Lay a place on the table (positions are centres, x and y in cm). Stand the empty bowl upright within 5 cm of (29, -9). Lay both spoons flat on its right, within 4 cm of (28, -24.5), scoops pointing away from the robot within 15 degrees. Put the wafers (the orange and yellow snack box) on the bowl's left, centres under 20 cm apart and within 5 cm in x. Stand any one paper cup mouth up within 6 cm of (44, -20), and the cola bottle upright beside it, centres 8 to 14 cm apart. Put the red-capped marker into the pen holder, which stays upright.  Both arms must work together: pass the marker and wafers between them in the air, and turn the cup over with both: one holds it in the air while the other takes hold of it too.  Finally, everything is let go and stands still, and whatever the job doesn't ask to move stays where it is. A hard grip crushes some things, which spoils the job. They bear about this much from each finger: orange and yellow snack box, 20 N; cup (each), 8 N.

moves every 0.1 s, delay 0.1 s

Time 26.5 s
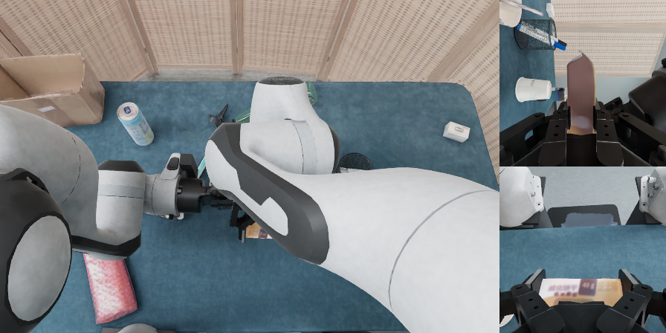C569 R510669273497581441400500506085e551548220 L506668295600500494500400502023e440556254

L499502499
hold
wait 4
R500496491
R499492482
R499478480
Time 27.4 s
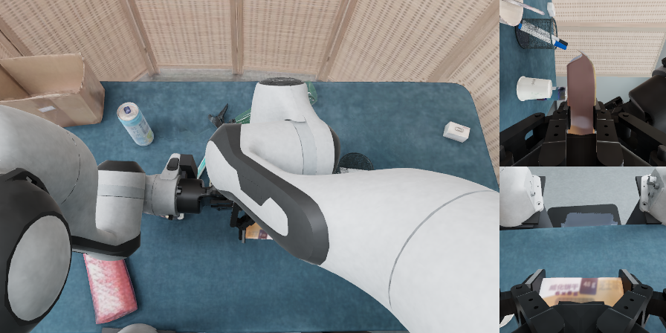C569 R510669272496581442400500506085e550548217 L506668293600500493500400502023e440556254

R499466483500498500500 L500501505
R499472489 L499502507
R500483499499492502460 L489508499502502505500
R501496506499485504460 L480509489502506506500
R502499510500482504460 L472511486503508509500
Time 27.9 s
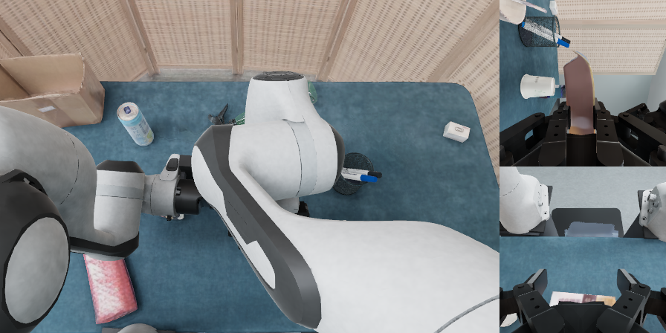C569 R510659270502582442400497493073e547548208 L502671292599506490506400499023e439556252

R501500510501481504463 L472509486503508508500
R502505508501481503472 L475511486503508509500
R501507510500481503481 L474511486503508509500
R501505512500481504490 L473511486503508509500
R501505511501482504500 L473510485503508509500
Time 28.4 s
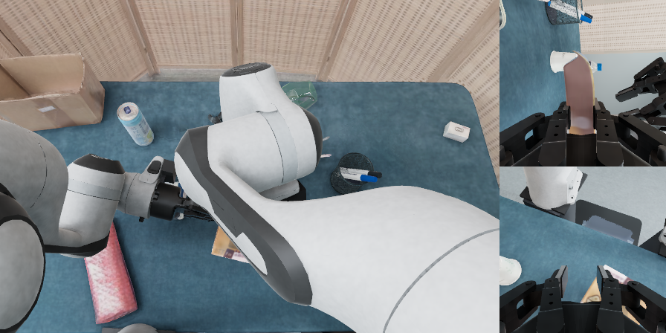C569 R510661276515584447409491459035e549548215 L488677285594523476521403491023e436554249

R502505510501482503500 L473511485503508509500
R502505509501481503500 L474511485503508509500
R501505511501481504500 L474510486503508508500
R502505511501481504500 L474511485503507509500
R502506509501481503500 L473511486504507509500
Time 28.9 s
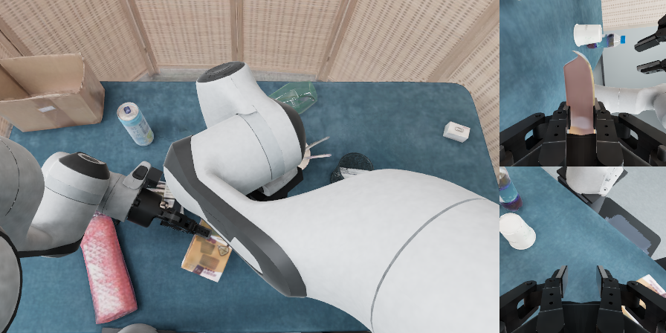C569 R511663282526587457430487430035e549548220 L474683277585539464534408482023e434552245

R501506509501482503500 L473511485504508509500
R502506511501482503500 L473511485503508508500
R502506511501481503500 L473512486503508509500
R502507510501481503500 L473511486503508509500
R502506509501481504500 L473510486503508509500
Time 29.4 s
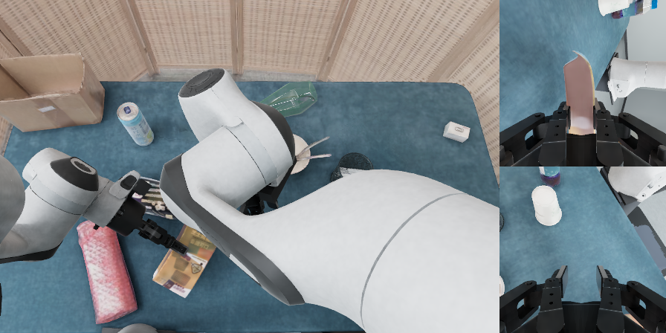C569 R511666288533590470459485410035e549548221 L460689270572554456545416470023e433551241

R503506509500481504500 L479512489503506507500
R503505509501482503500 L484514491502504505500
R503506510500482503500 L492515495501502503500
R502506510500481503500 L496515499
R503506510499481503500 L499515502
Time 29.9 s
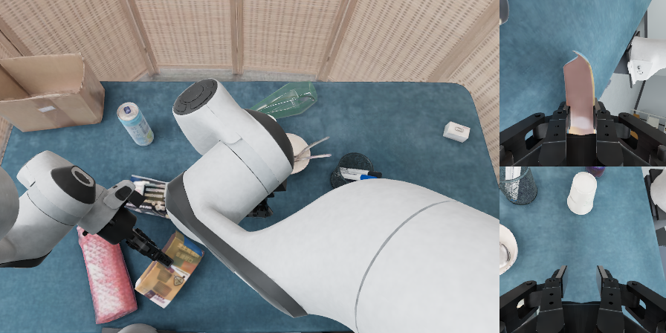C569 R512669295535592483494484401035e549548221 L453696266564561453549420465023e432551242

R502506510499481503500 L501515502
R503506510499482502500 L501509502
R503507510499482502500 L501503502
R502507510498481502500 L500499502501500500527
R502507510497481502500 L500499501500500500527
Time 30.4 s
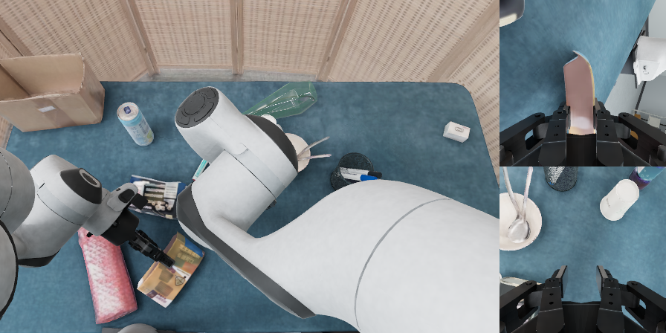C569 R512672300534594494529483406035e549549222 L453699266564561453549420465025e433553247

R503506511496481501500 L500500500500500500525
R503506511496481501500 L500500500500500500516
R502506511496482500500 L494499505500500500507
R502505511496482500500 L488499509
R502506510496481500500 L484497512
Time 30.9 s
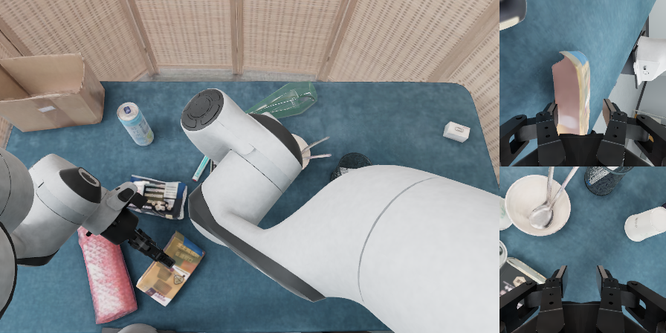C569 R512675306534594500560478423035e551549226 L451699268564561453549421464050e432553246

R503506511496482500500 L484497510
R503506510496482500500 L489488507
R502506511495481500500 L492479505
R503505512495481500500 L496470502
R503506511496482500500 L497468501
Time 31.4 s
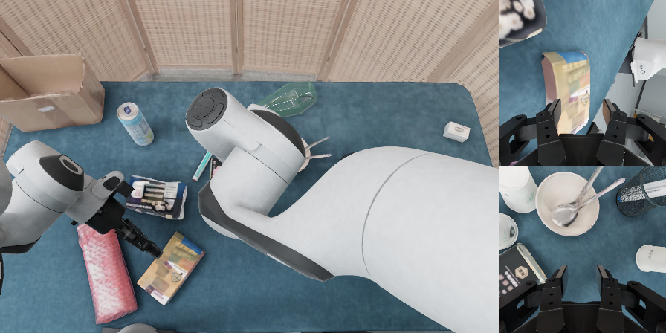C569 R513678312532594505583474451035e552551231 L446691272564561453549420465050e431552244

R502506511496482500500 L499482498
R502506510496482500500 L499496499
R502506511495482500500 L500504498
R502506511495481500500 L499503500
R503506511496481500500
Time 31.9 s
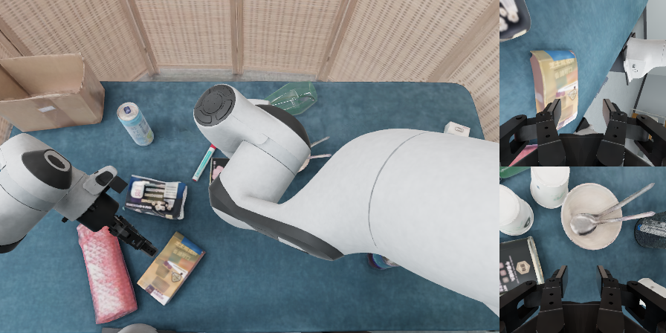C569 R514681319529595508595472484035e554552237 L446687272564560453549420465050e430550237

R502505511496482500500
R503506510496482500500
R502506511495482500500
R502504506497489500500
R502503505498491499500
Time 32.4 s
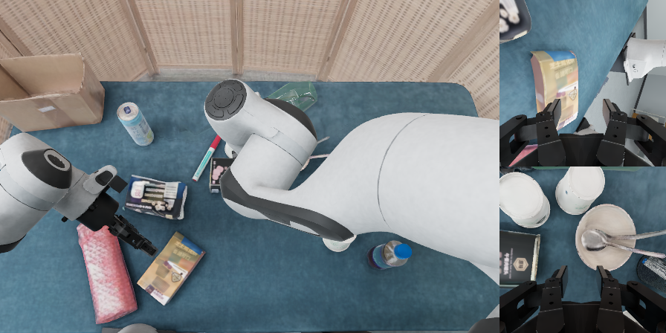C569 R515683324525596510595473515035e556554242 L446687272564560453549420465050e430550237

R501503505498489499500
R501504506497489500500
R502503504498493500500
R502502503498493499500
R501503502498491499500
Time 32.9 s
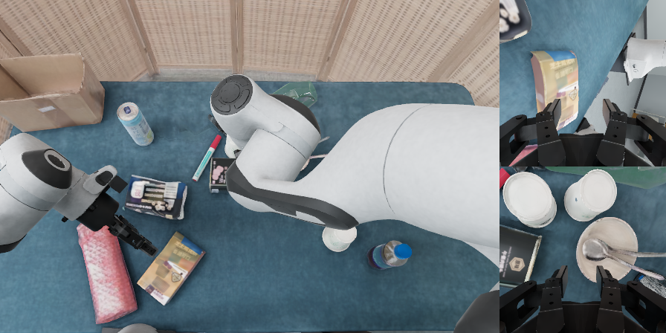C569 R515684327524596512591473532035e558555244 L446687272564560453549420465050e430550237

R501504505497490500500
R503503505498493500500
R502501502499497500500
hold
R500500498
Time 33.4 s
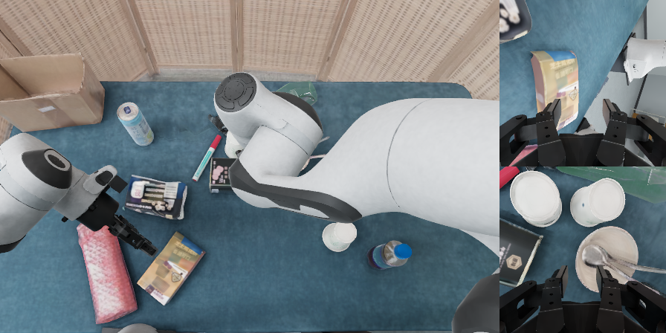C569 R515685329522597512587475541035e559556246 L446687272564560453549420465050e430550237

R502500498
R502500498
R502500498
hold
hold
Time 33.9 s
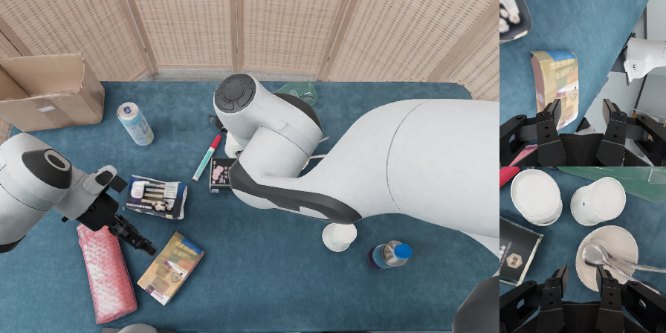C569 R515685329523597512587474541035e559556247 L446687272564561453549420465050e430550237

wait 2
R498511499
R497521499499500499500
R497520500
R500515504
R502510505
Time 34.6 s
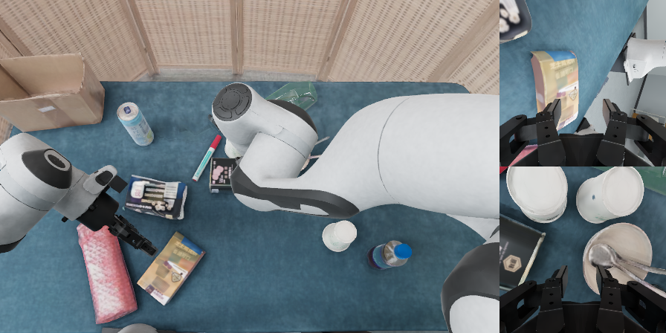C569 R515692328524597511587474542035e560559251 L446687272564561453549420465050e430550237

R501514502
R500511501
R501506503
R501505502
R501508502
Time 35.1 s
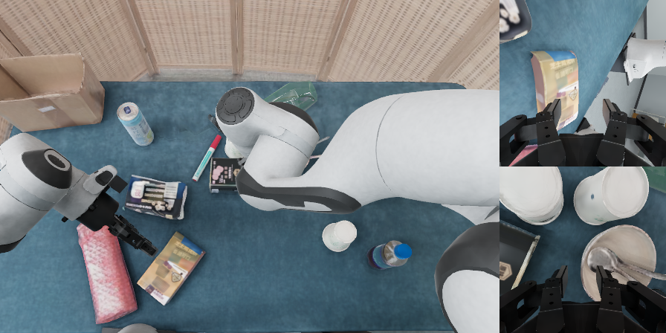C569 R516696329524597511587474542035e560561254 L446687272564561453549420465050e430550237

R501509502
R500508503
R500507502
R500504502
R500502501
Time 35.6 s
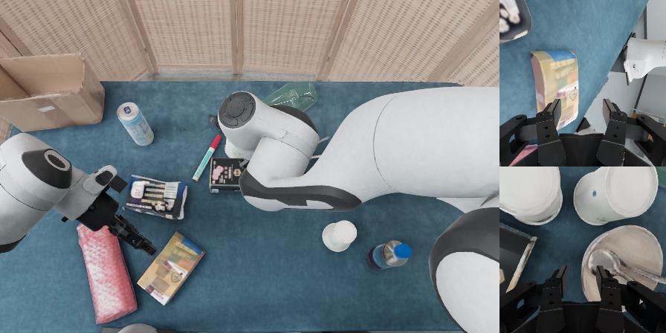C569 R517700329524597511587474542035e561562256 L446687272564561453549420465050e430550237

R499501501500501501465
R499501501500501500465
R499501501500500500468
R499501501500500500478
R499500501500500500487
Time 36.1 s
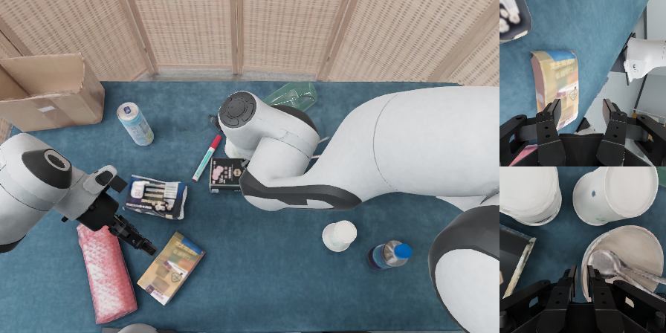C569 R517700329524597511587474541006e561563257 L446687272564561453549420465050e430550237

R499500500500500500494
R499501500500500500494
R499500500500500500494
R500500500
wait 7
R500485500 L496496503498498506473
R500470500 L492492506496497513473
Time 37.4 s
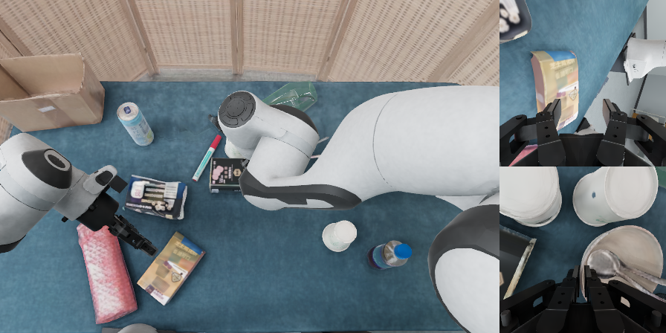C569 R516699329523597511587474541006e560562255 L445687272563561453552421467047e430549236

R501469500 L493491505497498512476
R498471492500505499494 L493490504497498511485
R495475487499510500494 L490492503495497514495
R497475490499507500494 L491492505496498512500
R494485487500511500494 L493489506496497512500
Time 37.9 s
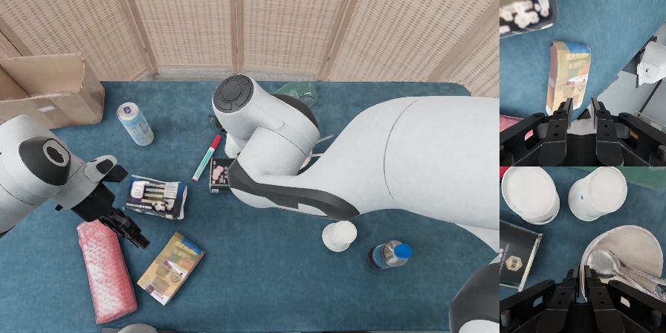C569 R515683327524597509591474533006e559556247 L441681276550571451570433474023e431548229

R491500480500517500494 L489491505494496516500
R488504477500519499494 L486487508495496519500
R486500478500519499494 L489484508495496518500
R488500479500520500494 L487486506494496518500
R489502479500520500494 L486488507493496519500
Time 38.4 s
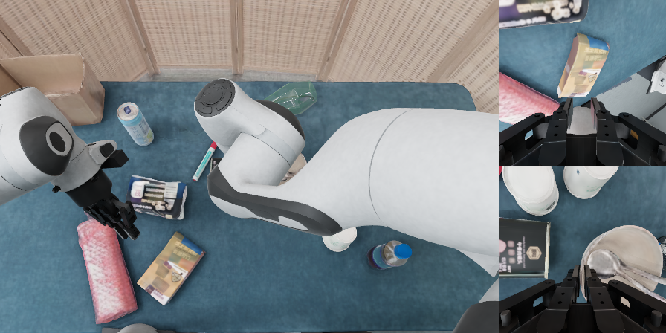C569 R509685316525597500597475500006e556555244 L435676279532578447588455487023e432547224

R488502478500519500494 L487486509494496519500
R487502477499519499494 L487487508494496518500
R488501478500519500494 L487487508494496518500
R489502479500520500494 L487487508493496518500
R488502478500520500494 L488487509494496518500
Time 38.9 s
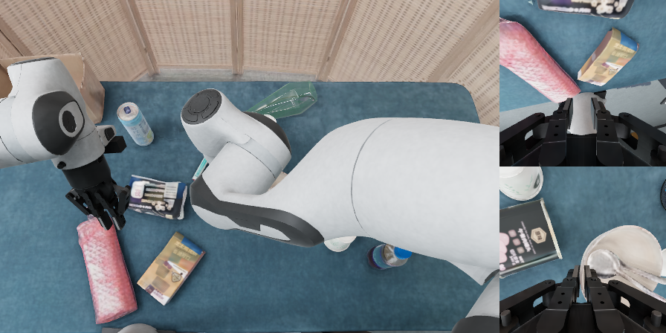C569 R502687305523597491590475465006e554555243 L429669283510579439599486498023e434547226

R488502478500519499494 L488487508494496517500
R488501479500519499495 L493493505497498510500
R489501480500519500495 L497498502499500503500
R490501481500519500495
R490502481500519500495
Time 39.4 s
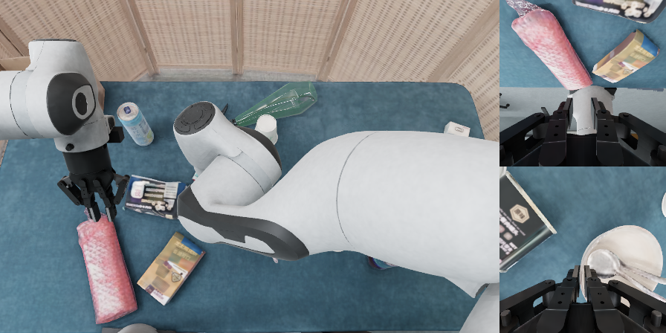C569 R496689295519597483572474436006e552554241 L426665285501576435600500501023e435548229

R489502481500520500495
R489501482500520500495
R490501483500519500495
R490501482500519500495
R492506485501516500495e494498493
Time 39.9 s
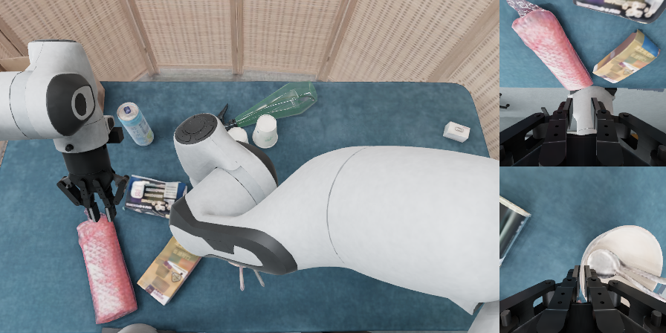C569 R490691286512597477544474414006e551554240 L426665285501576435600500501023e435548229

R494509489501511500495
R496507494500506500495
R499507498
R500507502
R499508501
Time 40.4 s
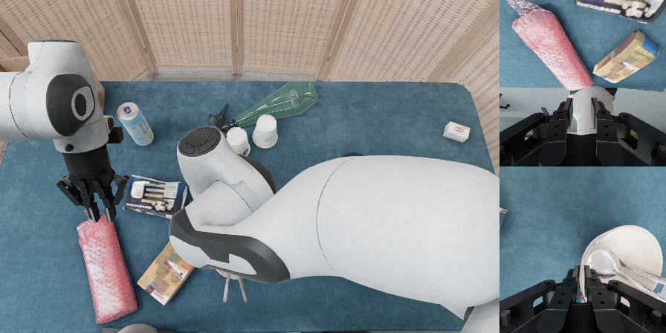C569 R489695283509597476535474410006e549554240 L426665285501576436600500501023e435548229

R499504500
R499503501
R499504501
R499507501
R500507501
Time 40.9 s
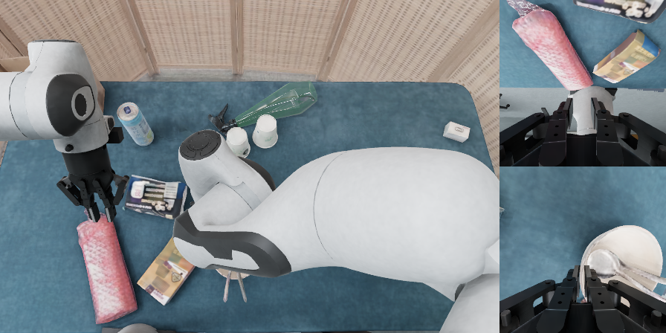C569 R489698283509597476535474410006e549556243 L426665285501576436600500501023e435548229

R500503501
hold
hold
R499499501501500500525
R500499501500500500525
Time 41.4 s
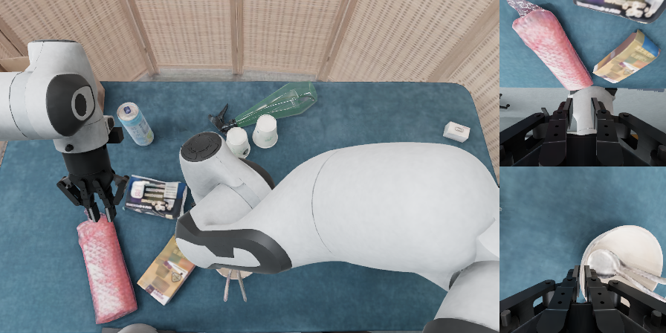C569 R489699283509597476535474410007e549556245 L426665285501576436600500501023e435548229

R500500500500500500523
R501500500500500500514
R500500500500500500506
hold
hold
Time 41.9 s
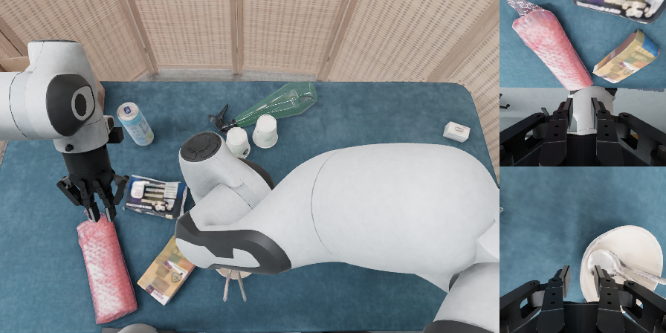C569 R489699283509597476535474410030e549556243 L426665285501576436600500501023e435548229

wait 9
R498485503 L510502496
R497471507 L520505492500501500500
R497472507 L520505493
R502474505500501501515 L516504495500501500500
R507475505499502503515 L514504496
R510464509500502504512 L519505493500502500500
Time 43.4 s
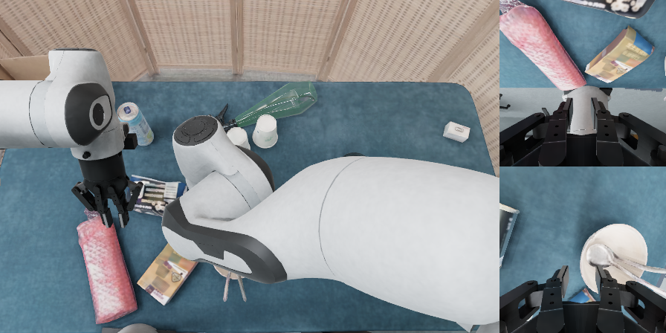C569 R489686287507597476534475409042e549552234 L433667282499576435600501500023e436547227

R506475504 L515504495
R508481501500501504500 L513503496
R516480503499503506500 L514503496
R523469508500504507500 L519505493500501499500
R514478503500502504500 L515503495
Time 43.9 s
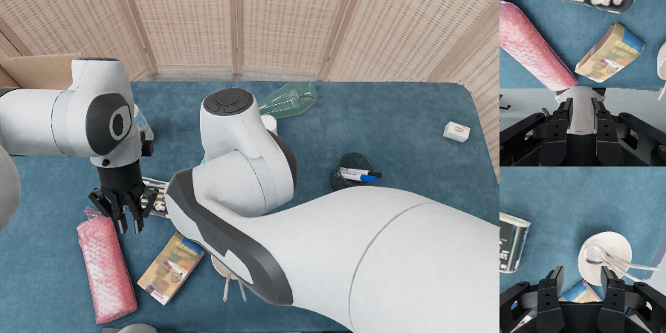C569 R496671290498597476532478408045e549548219 L441670279497576436600501497023e437547226

R511483501500502504500 L514503495500501500500
R516480504500503505500 L517505495
R520473506500503506500 L521506493500501500500
R519475504500503506500 L524507492500502500500
R519481504500503506500 L525506491
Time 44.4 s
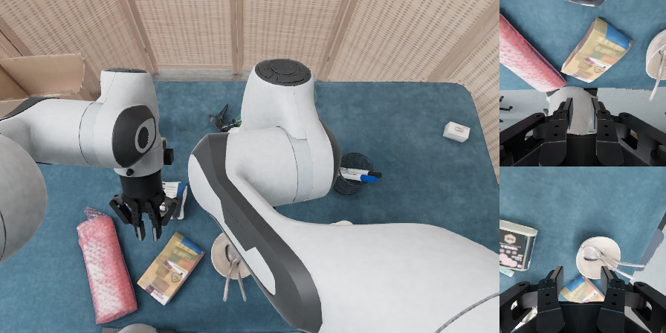C569 R503660292488596477529481406045e549547205 L450672276495576436600501494023e439547225

R525481507500504507500 L530508490500502500500
R525481507500504507500 L531508490500502500500
R525484507500504508500 L530508490500502499500
R527487507501504508500 L529508490499502499500
R529489507501504508500 L529509490
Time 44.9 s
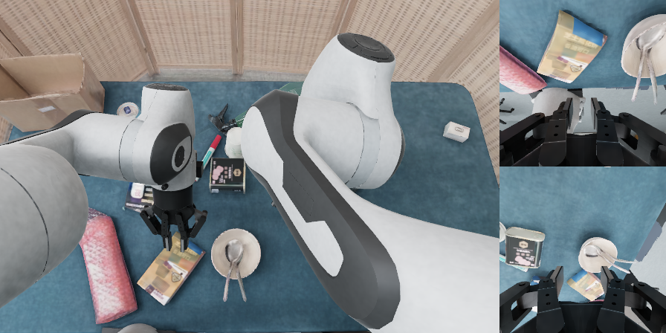C569 R516650296473594479524486404045e550548199 L465676270493577436600501490023e442547226

R529490508501504507500 L530509491499502500500
R529493508501504507500 L530509491
R530495509501505508500 L530508491500502500500
R530498508501505508500 L530508491
R531499509501504508500 L530508490500502500500
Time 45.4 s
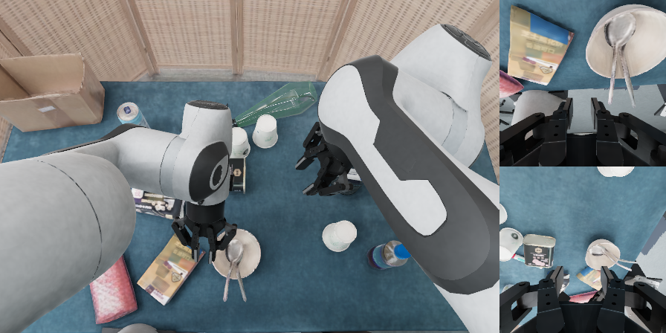C569 R531646300458589485517491402045e552547199 L479680265490577436599501487023e446548229

R530500509501504508500 L529507491499502500500
R530499510501504508500 L529507491499502500500
R530499510501504508500 L518504496
R530499510501504508500 L506502499
R530500510501504508500 L499500502
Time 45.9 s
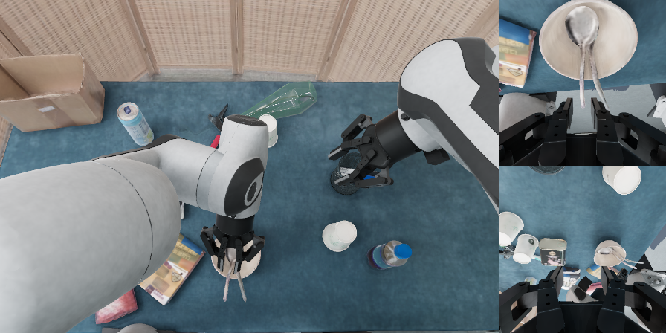C569 R546646305444582491511496401045e556547204 L489683261488576436599502484023e449549232

R531499510501504508500
R518499506500502504500
R515499505500502504500
R514500505500502504500
R520500506500503505500
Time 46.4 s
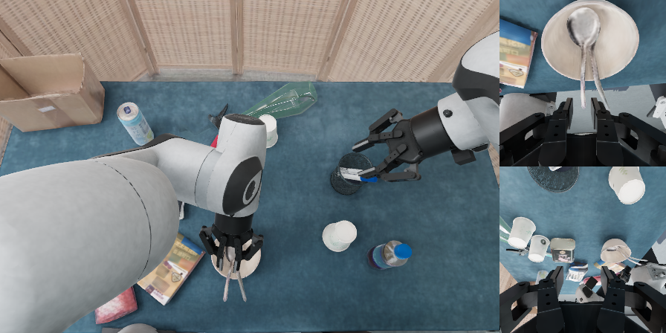C569 R557645309436576496505499400045e560546209 L489683262489576436599501484023e449549232

R515501504500502503500
R508500503500501502500
R507500503500501502500
R510501503
R510501503500501502500
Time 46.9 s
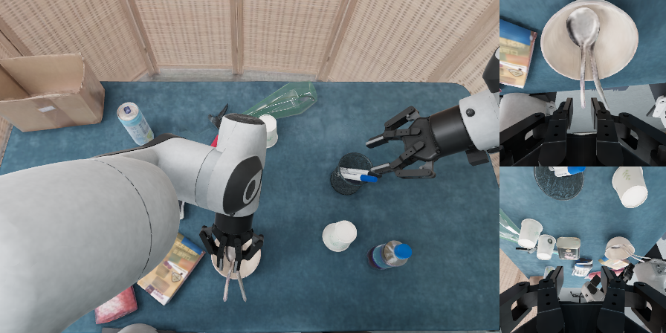C569 R563645310432573498503500400045e563547213 L489683262489576436599501484023e449549232

R507500502
R507500502500501502500
R508501502
R506501502500501502500
R503501501
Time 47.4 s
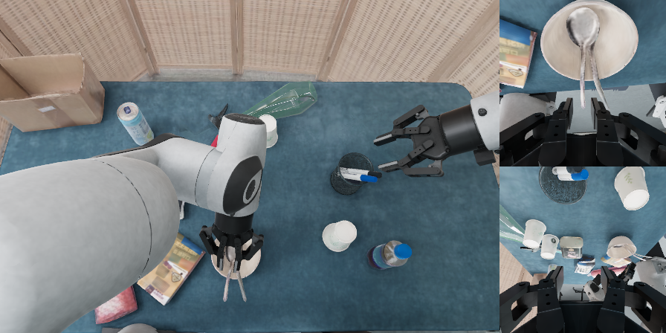C569 R566645312430571499501500400045e565547215 L489683262489576436599501484023e449549232

hold
hold
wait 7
L498507494500501500500
L497514488500502499500
L497519485501502499500
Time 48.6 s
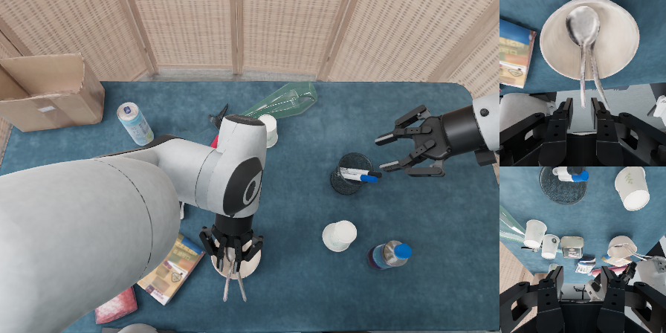C569 R566645312429571500501500400045e565547215 L489685260488576436598501482023e449549233

L498516488
L499508493
L499507495
L499508495501501500500
L499509494
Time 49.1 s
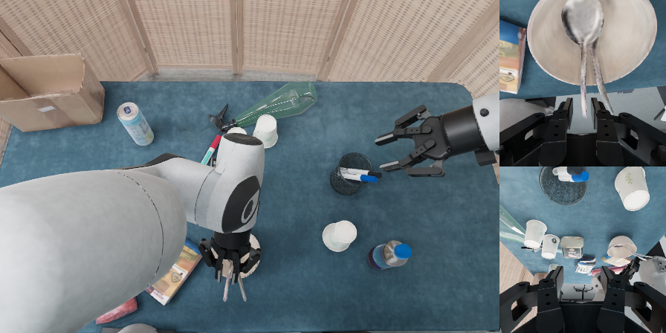C569 R566645312429571499501500400045e565547215 L488690255488576437598500481023e450550233

L500505496
L499504497
L499505496
L499507495
L500507495
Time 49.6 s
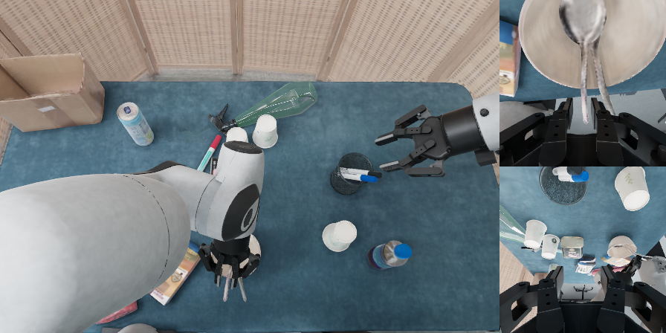C569 R566645312429571499501500400045e565547215 L487693253487576437598500481023e451550234

L500504497
L500502499
L500500500
L500500500500500500477
L500500500500500500477
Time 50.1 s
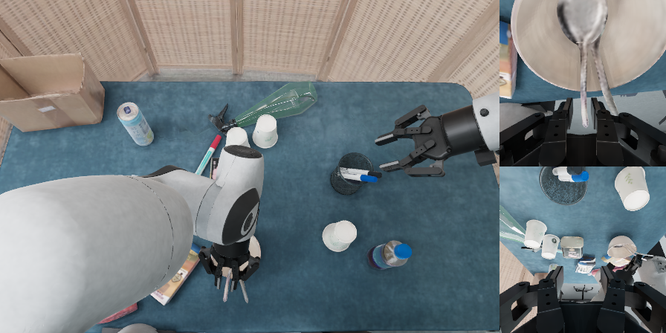C569 R566645312429571499501500400045e565547215 L487694252487576437598500481020e452550235

L500500500500500500480
L500500500500500500489
L500500500500500500493
L500500500500500500493
L500500500500500500493
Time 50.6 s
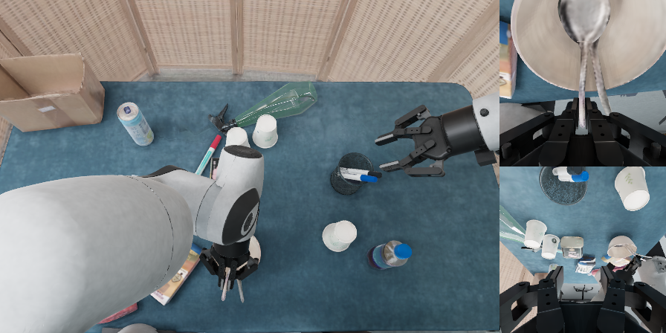C569 R566645312429571499501500400045e565547215 L487694252487576437598500481008e450549231

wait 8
L500496500507500499493
L500491501514500497493
L499487499520500496493
L498487497519500497493
L504490498518499497493
L510491499517498497493
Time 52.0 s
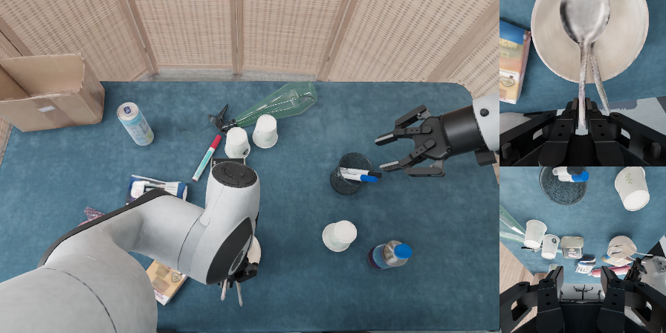C569 R566645312429571499501500400045e565547215 L488689253492592462598501481007e443547213

L520494498512496498493
L526499496506495499493
L532502498503495500493
L532502500503495500493
L531500498503495500493
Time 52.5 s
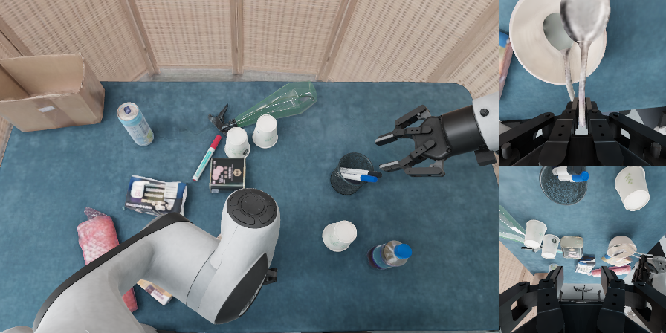C569 R566645312429571499501500400045e565547215 L501688252496597475599501489007e442547207

L531500498502495500493
L531501498502495500493
L532502498502496500493
L530502499503496500493
L530501498503495500493
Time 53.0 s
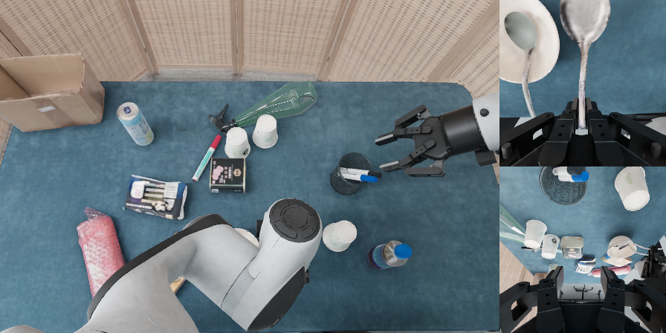C569 R566645312429571499501500400045e565547215 L517688251499598478600501498007e448547213

L531501499503495500493
L531501498503495500493
L531503499502495500493
L529506499502495500493
L522515500502497500493
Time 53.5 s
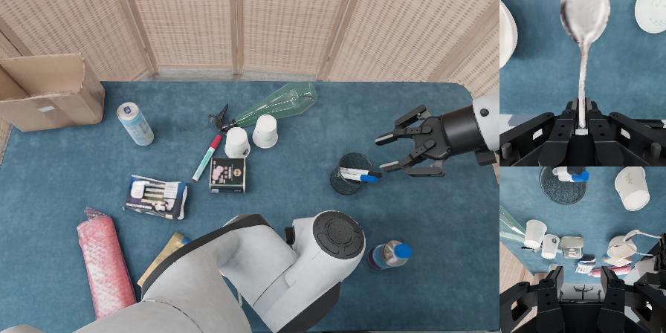C569 R566645312429571499501500400045e565547215 L533689250501598482600500507007e455549222

L516523500502498500493
L507528500
L503524501
L500518502
L501509501
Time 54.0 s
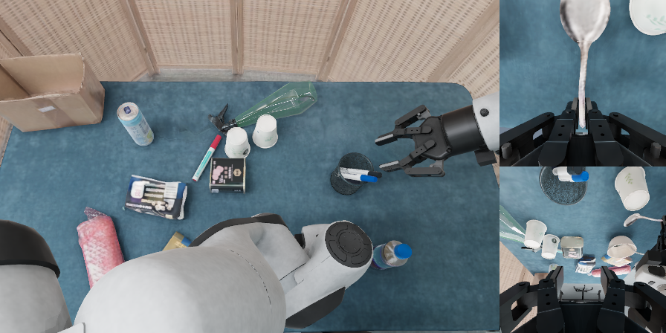C569 R566645312429571499501500400045e565547215 L536700250501599483600500509007e463553234

L501508500
L501508501
L500510501
L500508501
L500506501
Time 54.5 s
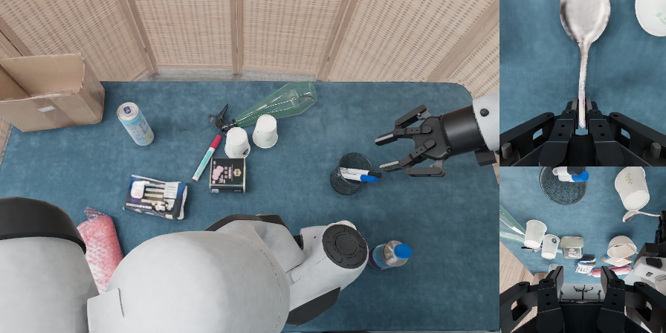C569 R566645312429571499501500400045e565547215 L537704250501599483600500509007e466555237

L501507500
L500509500
L501508501
L500503501
hold
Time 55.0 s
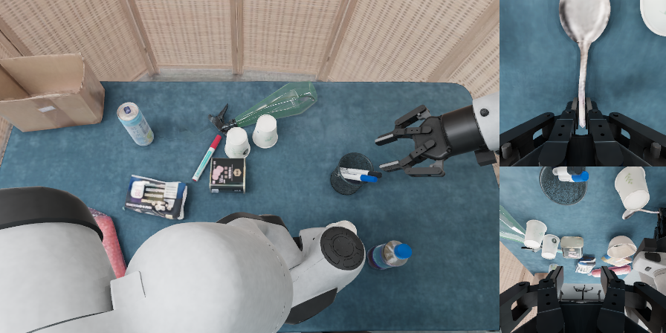C569 R566645312429571499501500400045e565547215 L537707250502599484600500509007e467556239

L499501500500500501516
L500501500500500501516
L500501500500500501515
L501500501501500500507
hold
